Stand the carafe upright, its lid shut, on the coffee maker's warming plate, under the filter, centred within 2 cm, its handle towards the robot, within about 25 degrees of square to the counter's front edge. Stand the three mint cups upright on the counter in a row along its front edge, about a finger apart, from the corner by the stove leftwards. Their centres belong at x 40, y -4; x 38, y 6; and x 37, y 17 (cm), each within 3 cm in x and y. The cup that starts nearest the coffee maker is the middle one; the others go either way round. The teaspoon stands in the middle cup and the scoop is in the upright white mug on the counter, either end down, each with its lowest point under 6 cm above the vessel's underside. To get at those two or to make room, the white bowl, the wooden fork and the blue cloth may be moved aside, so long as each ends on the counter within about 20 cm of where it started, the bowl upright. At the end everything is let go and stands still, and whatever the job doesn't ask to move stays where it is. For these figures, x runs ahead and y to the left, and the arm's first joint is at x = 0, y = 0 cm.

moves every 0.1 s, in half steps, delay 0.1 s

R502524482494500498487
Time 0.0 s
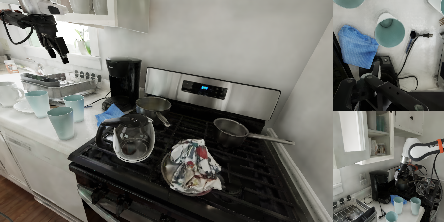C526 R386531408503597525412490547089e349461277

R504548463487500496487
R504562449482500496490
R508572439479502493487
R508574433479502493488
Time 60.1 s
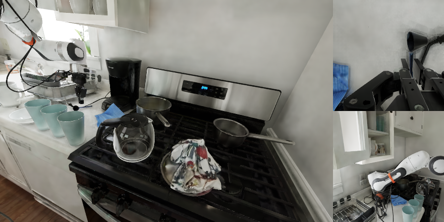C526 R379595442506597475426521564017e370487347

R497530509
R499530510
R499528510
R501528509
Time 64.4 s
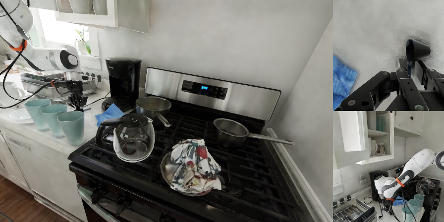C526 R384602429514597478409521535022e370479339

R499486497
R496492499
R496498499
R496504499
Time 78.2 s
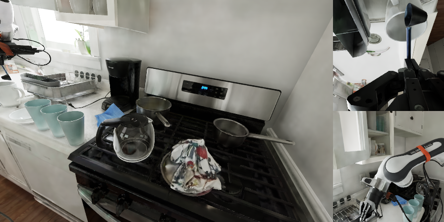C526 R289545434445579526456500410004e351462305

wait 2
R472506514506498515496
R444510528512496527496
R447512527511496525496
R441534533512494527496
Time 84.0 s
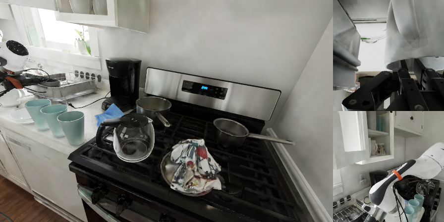C526 R276575440428561531460500408018e354471330

hold
hold
hold
hold
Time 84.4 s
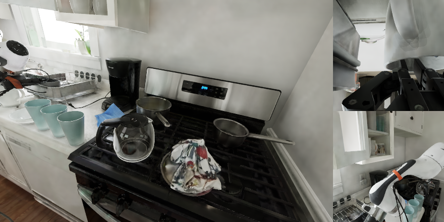C526 R276575440427561531460499409018e354471329

R520460492
R537418485
R558410479497508495500
R571418471495516490500
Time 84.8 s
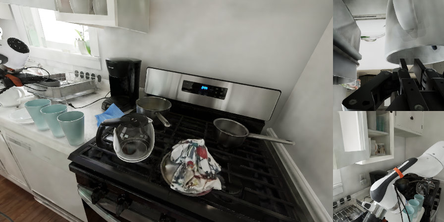C526 R278569440427561531459498409018e354469326

R566450467490526484496
R556478466485534482500
R556498470482540479493
R559508475482546477500
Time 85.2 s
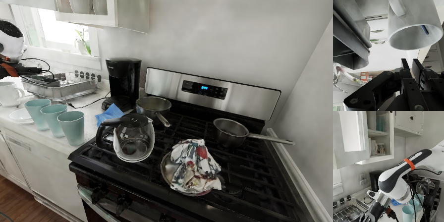C526 R287560437435567536448495415014e352464314

R560510478483546475494
R559506480483548475500
R559504482484548478495
R558500483486548479500
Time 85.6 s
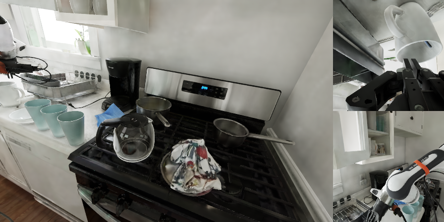C526 R296562433452578540430493429008e350462306

R555504487486546479495
R556506489486546479500
R554512497487548481495
R549518497488548485500
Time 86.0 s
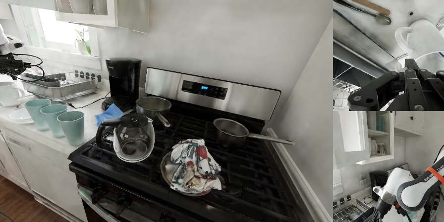C526 R305563431471586541414496449002e349461301

R546530502488548492500
R544540508491548497500
R539552517491550501500
R532562525492550504500
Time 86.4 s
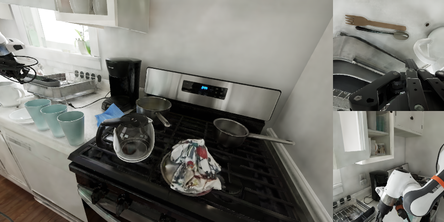C526 R315567430488591541404499473000e349461301

R510548527496534505500
R501548530496530507500
R495540534497526509500
R492536537499526508500
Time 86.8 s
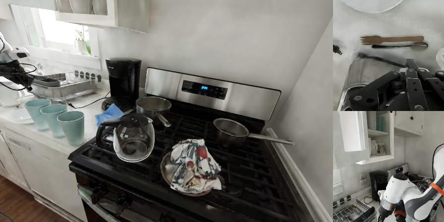C526 R321576430498592538400500495000e352462306

R485524537499518508500
R485520537499514508500
R486518535497512508500
R489516534498512506500
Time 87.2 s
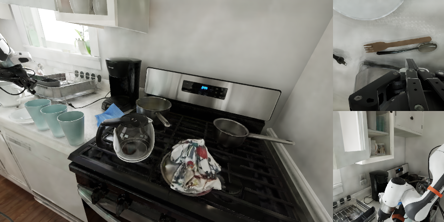C526 R323581431501593537400499507000e355463311

R487516532498510506500
R484516530498510506500
R480516529498508506500
R480516529498508506500
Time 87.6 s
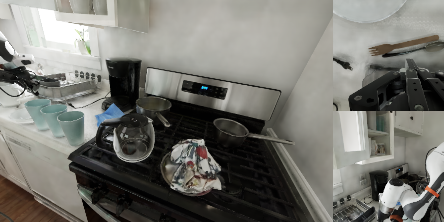C526 R326583432504593536401499515000e356464314

R478514528500506506500
R474510527
R473506525
R471502524
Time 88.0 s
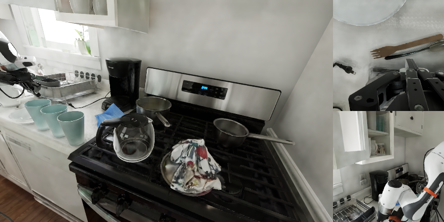C526 R327585433505593535402498519000e357465316

R472500522501496504500
R473498523501494504500
R477500520
R485502514
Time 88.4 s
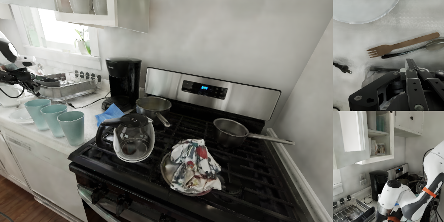C526 R324585434504593536402497519000e357465318

R493504508
R497502503
hold
R503498499
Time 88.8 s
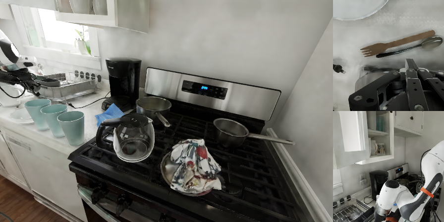C526 R323585436502594535402495518000e358466320

R503496497
R503496497
R503496497
R503496497
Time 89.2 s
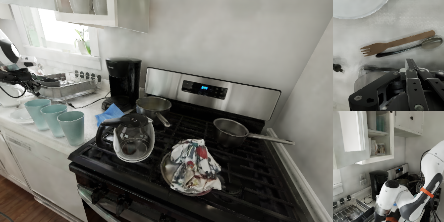C526 R323585436502594535402496517000e358466320

R503496497
R503496497
R503496497
R503498497
R501498496
R501500496
R501502496
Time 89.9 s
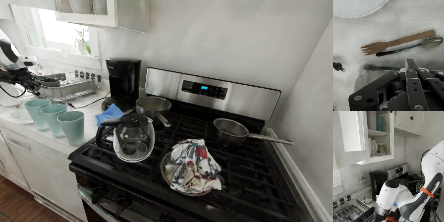C526 R323585436502593535402496517000e358466320

R499502496
R499502496
R499502496
R504522514507502498500
R508542532515502494500
R511560550521502492500
R501572559523500495500
R491564554517500499500
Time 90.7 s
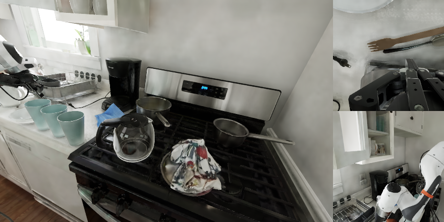C526 R327588438509591541402501517000e359467322

R484558554514500503500
R482548553511500504500
R480536546509498505500
R480536540509498505500
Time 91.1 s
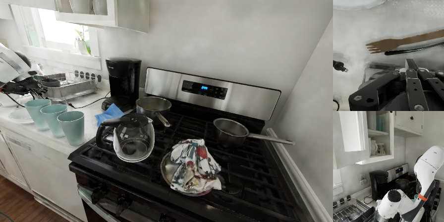C526 R328595443511588546402503518000e360471330

R482536536509498505500
R483536532509498505500
R480532527506498506500
R482532523504498506500
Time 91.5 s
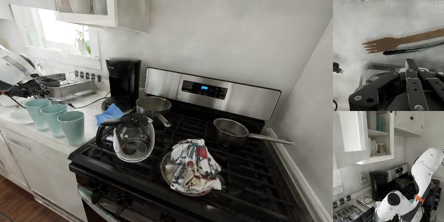C526 R328598446511586549402503518000e360473333

R480532521503498505500
R481528519503498505500
R482532517503498505500
R482534517503498505500
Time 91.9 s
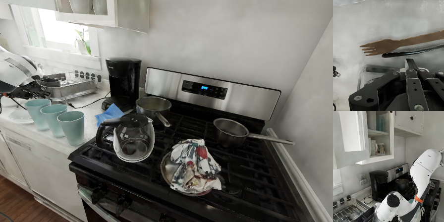C526 R328600447511586549402502518000e360474335

R482530515503498505500
R482526515503498505500
R482522515503498505500
R482518515504498506500
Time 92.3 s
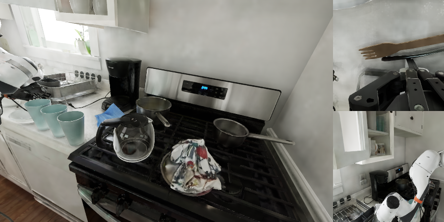C526 R328602447511586549402502518000e360475336

R483518513504498506500
R483518513503498505500
R484518510
R489514509
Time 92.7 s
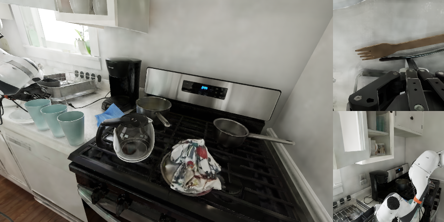C526 R327603448510586550402501518000e359476337

R494508506
R497506501
R499506497
R499506496
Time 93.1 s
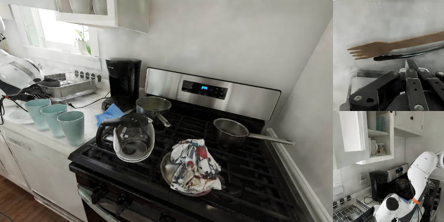C526 R326603449509586551402500518000e359477339

R500506494
R501502490
R501498485497498501500
R501498473493494502500
R501498460489490503500
R504498449482488503500
R506498439478484501500
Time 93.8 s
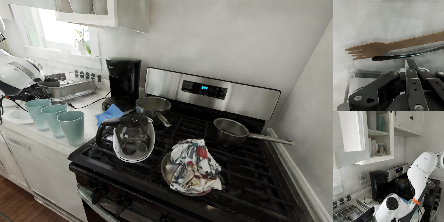C526 R325604449507586550401499516000e360477339

R505500428477476501500
R502500423475470498500
R501500420475462498500
R499500420474456496500
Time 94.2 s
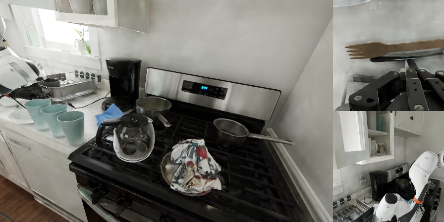C526 R324604445500591542400498505000e363476337

R497500421475452494500
R496500423473450491500
R495498427474448489500
R491496432474448489500
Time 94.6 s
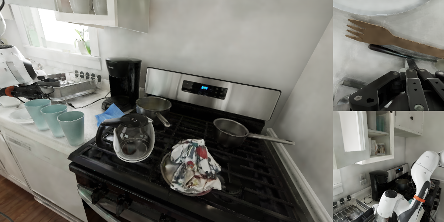C526 R322604438493594532401498484000e368475335

R493484445480446491500
R496472454484446492500
R504464463489444496514
R509458467494444498500
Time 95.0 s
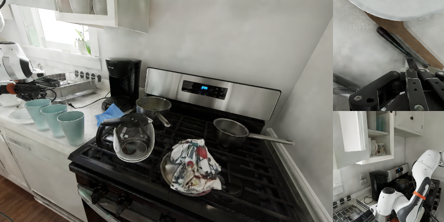C526 R320602433489597523408499460001e372475333

R514462471499444502507
R515468469504446506500
R515476463506446508504
R513480462507446511507
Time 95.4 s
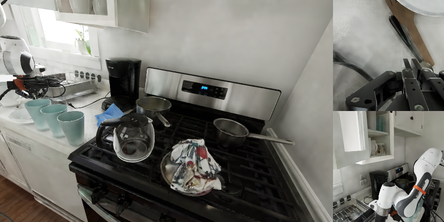C526 R321596433482596522422499438010e377474329

R510478463511446512511
R507478466512446515500
R502484469507460511500
R497492472504474508500
